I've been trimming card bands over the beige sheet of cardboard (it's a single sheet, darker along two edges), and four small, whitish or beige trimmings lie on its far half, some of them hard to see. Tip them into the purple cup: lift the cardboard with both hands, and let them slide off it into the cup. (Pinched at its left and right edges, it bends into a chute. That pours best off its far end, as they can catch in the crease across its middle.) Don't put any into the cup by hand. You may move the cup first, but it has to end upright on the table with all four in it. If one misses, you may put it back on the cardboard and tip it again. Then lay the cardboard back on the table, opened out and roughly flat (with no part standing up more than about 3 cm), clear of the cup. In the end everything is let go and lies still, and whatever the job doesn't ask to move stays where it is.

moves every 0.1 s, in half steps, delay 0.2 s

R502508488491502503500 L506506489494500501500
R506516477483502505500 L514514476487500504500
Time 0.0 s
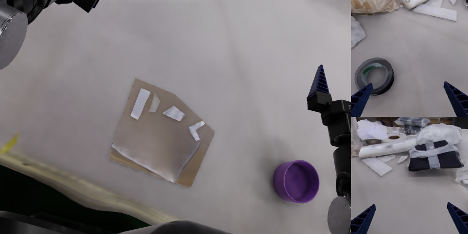C569 R641658303514527595599499485104e623648173 L512659341545558568584499445104e469645238

R511522463474504508488 L525520462481500507487
R515528452466504508488 L533526451474498508487
R515532442459506511484e550488515 L539530440470500509483
R517534438457506511489 L542534434468500508489
R518536436455506510485 L543536432466500510484
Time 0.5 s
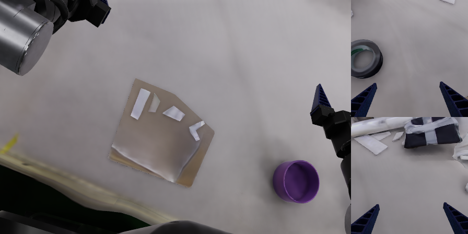C569 R643665293515550585598502482091e628647174 L517665331541572556585493448089e469645241

R520536434454506510489 L545534431466500510489e498486544
R520536436453506512485 L545534433466500510484e494480546
R522538437455508512490 L541538430466502510489
R522540435455508512485 L543538431464500510484
R520542433453508512489e561462531 L545538431464498510489e515486543
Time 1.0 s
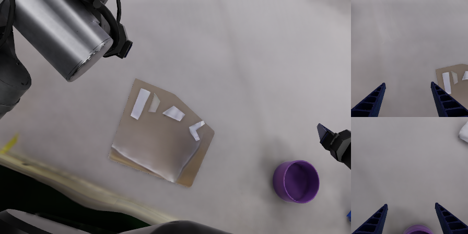C569 R647676275511583555597504475067e641643183 L527675313533589531587484453064e471642251

R520542433451508512485e566456528 L545536431464500508484e497472550
R521542431452506510490 L537538431466500510489
R517536440457506511488 L533534441470500509487
R517532448464504510492e547454519 L532528449472500507492e517488531
R513524462475504506493 L521520463481500507492e507484530
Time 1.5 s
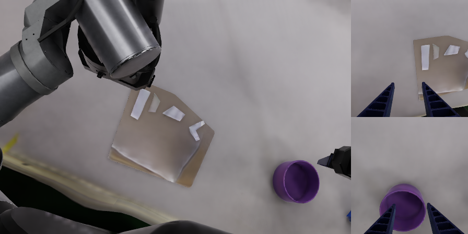C569 R651687258503599515594503467045e654635191 L538684294525597500589477462039e475640260

R509516473483504503500 L512514478487500504500
R502508486491502503500e515482507 L508506489494500501500
R503502496e514482502 L505502497e499494508
Le497494508
hold
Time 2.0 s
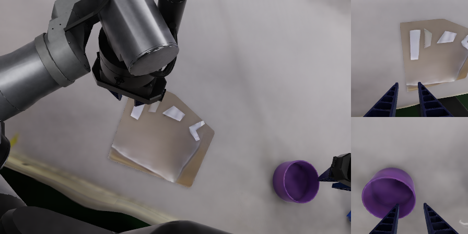C569 R653691250498600498593501464037e660628194 L542688287522597487590475465030e478638265

hold
hold
R501510492500498500500
R501520486500496500500
R502538480498494500500e514482480
R502548480e517478483
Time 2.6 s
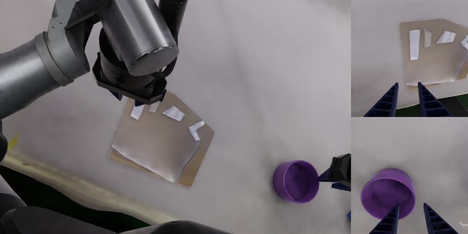C569 R653692249498600498594501465037e661627193 L542688287522597488590475465030e477637265

R501546482
R499540492
R498528498500498500495
R499520496500498500495e512486502
R500512498e513482504
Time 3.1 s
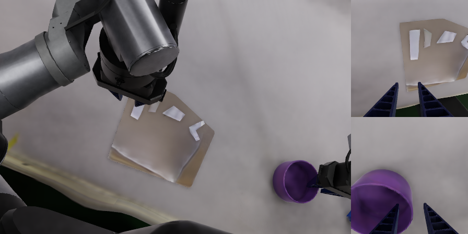C569 R653702247499600498595501467036e662625190 L542688287522597488590475465030e477637265

R502504498
hold
hold
hold
R500500500500500500467
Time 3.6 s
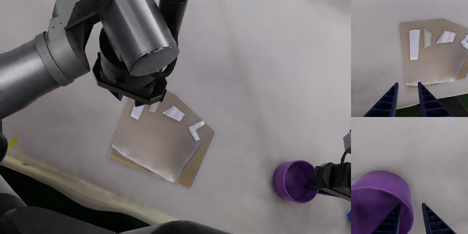C569 R653704246499600498595501468033e664624191 L542688287522597487590475465030e477637265

R500500500500500500467
R500500500500500500481
hold
hold
hold
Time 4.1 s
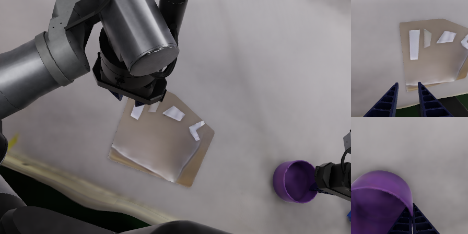C569 R653704246499600498595501468004e664624191 L542688287522597487590475465030e477637265

R498484502
R495470505
R477460528
R457460545e510486555
R431474569e499496583
R423490580
R411498588
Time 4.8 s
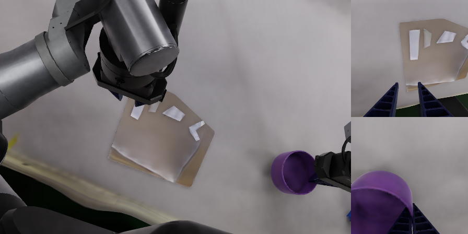C569 R646697253498600498594501467004e664622199 L542688287522597487590475465030e477637265

R413500588
R415500588e456494608
R415500586e455480606
R417498587
R413500586
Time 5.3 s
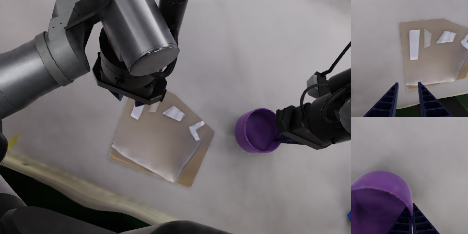C569 R624696275498600498595501467004e653625224 L542688287522597487590475465030e477637265

R417500587
R417500587e411466586
R430508575e416462572
R444518563
R467530535
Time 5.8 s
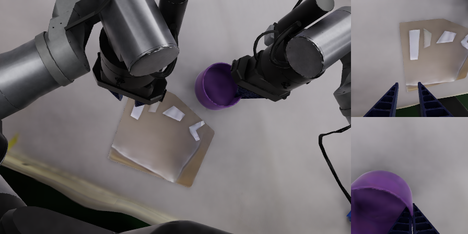C569 R601697297498600498595501468004e634621247 L542688287522597487590475465030e477637265

R487536516
R501532504
R498520502
R500508502
hold
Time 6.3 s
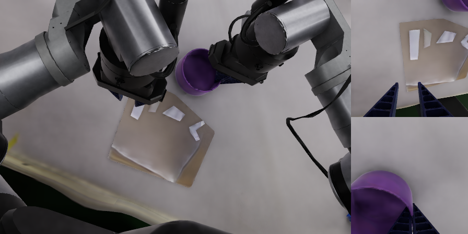C569 R594704304498600498595501468004e621619253 L542688287522597487590475465030e477637265

hold
hold
R500500500500500500527
R500500500500500500527
R500500500500500500519
hold
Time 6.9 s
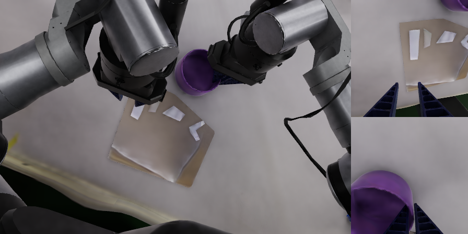C569 R594704304499600498595501468018e620619253 L542688287522597487590475465030e477637265

hold
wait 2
R500478500 L500504498504500501500
R500456500 L501510496510498502500
R497448481506500499500 L499518492516498503500e474488497
R493452460513500496500 L500522488520498504500e467482500
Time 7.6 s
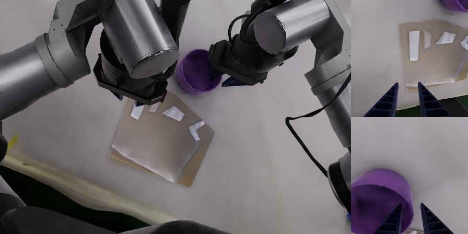C569 R594702304499600497595500468029e622619252 L543689287522597490590476465030e477637265

R489482427521496494500 L499526484524498504500
R484506406528496491500e581530435 L502528480524498504500
R482518387528496491500e569526435 L502530478524496504500e485502483
R481516391528494491500 L504530478526496503500e488502488
R479516389526494492500 L502530480526498505500
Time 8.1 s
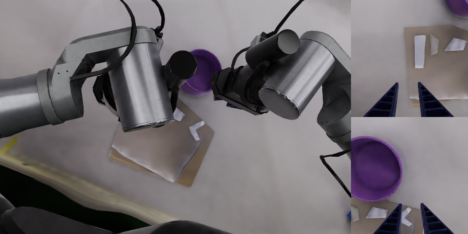C569 R593696289506599516594500465029e638624242 L543695285518598511593487465030e472637261

R481518389526494490500 L502532476524498504500
R486532418519496493500 L502532480520498504500
R488546443511496496500e498518477 L502532480516498503500
R497542473507500497500e497508493 L500532488512498502500
R500536488 L500534488508500501500
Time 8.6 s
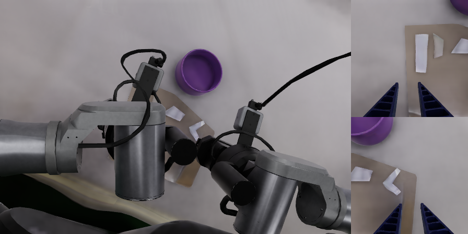C569 R589702267512591539595501468029e643632229 L544702282515593534594498466030e471640256

R502524498 L499528494
R501518496500500498500 L499522494502500500500
R498508498 L498510500
R499504496 L496504497
hold
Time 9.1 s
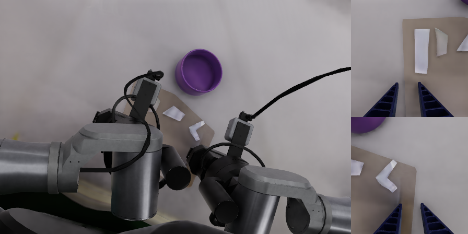C569 R589708265514590541595500468029e642633228 L544708281514591540594500467030e471642252

hold
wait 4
R502500498500500500471 L500500500500500500470
R502500498500500500471 L500500500500500500470
R500500498500500500484 L500500500500500500484
R502500500500500500491 L500500500500500500492
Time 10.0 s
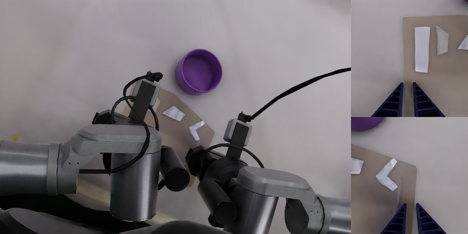C569 R589708265514590541595500468012e642634228 L544708280514591540594500467012e471642252

R502500500500500500491 L500500500500500500492
R502500500500500500491 L500500500500500500492
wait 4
R500488500 L500494500500498502492
R500476500498500498491 L500486500499498504492
R500460502496500497491 L504474501
R495450505496500497491 L506466503499500504492
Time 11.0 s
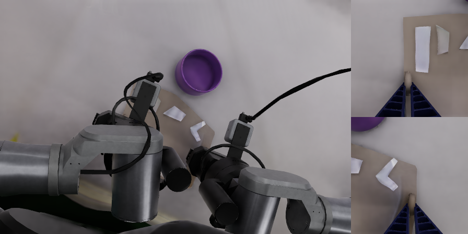C569 R589707265514590541595500468009e642633228 L544708280513591539594500467009e472642252

R492450509498500502491 L509466504496502501492
R490454508499498508491e511466530 L514468502494502497492
R495448507499498508491e518456534 L516460501495500493492
R499442508499498506491 L518450499493500493492
R501428506497500506491 L523432498493500493492
